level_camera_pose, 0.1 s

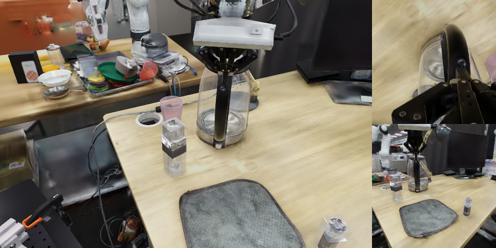R 92 272 575, 4 97 24, -98 -1 18, 0. Camera 511, 0 57 82, 100 0 0
R523568394504597524402499518000

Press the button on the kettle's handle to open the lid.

R523571393504597524402499518000
